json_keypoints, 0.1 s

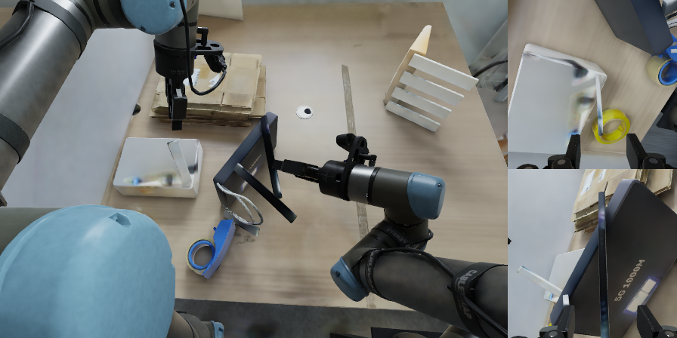R 403 0 180, 41 79 -46, 23 -57 -79, 57. L 467 252 267, -37 19 -91, -87 -42 27, 43. Camera 78 20 791, 46 7 -89, 7 -100 -4
{"right": {"points": [354.4, -95.3, 234.9, 394.3, 21.8, 210.4, 412.4, -22.4, 150.0]}, "left": {"points": [511.9, 229.6, 376.0, 439.7, 238.8, 275.5, 494.4, 265.2, 258.4]}}

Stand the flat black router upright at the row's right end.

{"right": {"points": [366.4, -73.1, 222.2, 406.3, 44.0, 197.9, 424.4, -0.5, 137.0]}, "left": {"points": [512.1, 229.5, 375.7, 439.5, 238.6, 275.4, 494.4, 265.1, 258.1]}}
